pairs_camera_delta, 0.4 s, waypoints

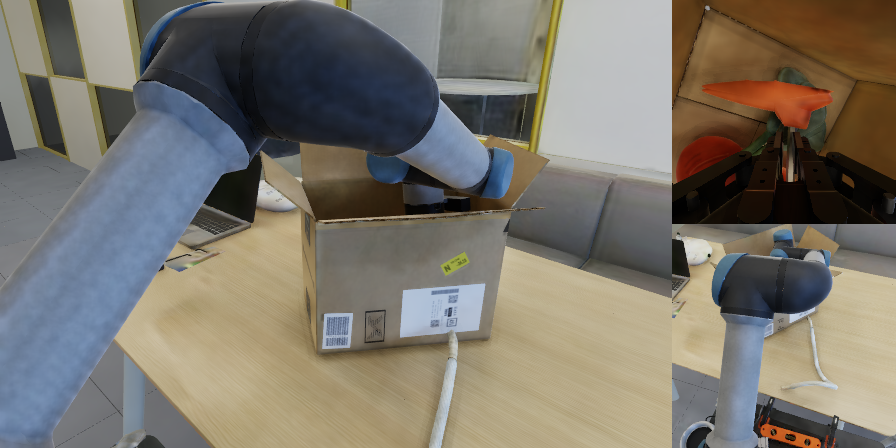R 183 110 889, 9 98 18, 53 11 -84, 9. Camera 538, 0 -92 -39

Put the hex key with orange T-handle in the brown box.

position x=-2 y=+6 z=+1 rotation rx=-0.2 ry=-0.1 rz=+0.3 grip=+24
